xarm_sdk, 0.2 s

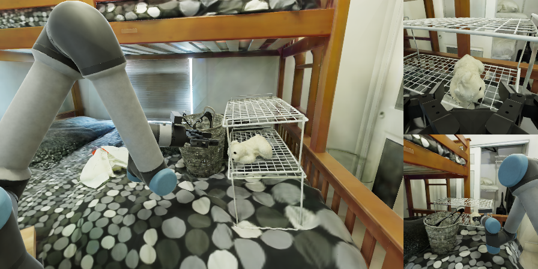R 602 59 267, 91 -36 -18, -37 -93 0, 79. Camera 150 -478 502, 57 76 -30, 80 -60 -2
arm.set_servo_cartesian([601.9, 58.5, 267.3, 178.7, -79.8, -20.5])
arm.set_gripper_position(795)

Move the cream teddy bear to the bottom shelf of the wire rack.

arm.set_servo_cartesian([586.5, 65.1, 279.2, 179.6, -80.0, -21.2])
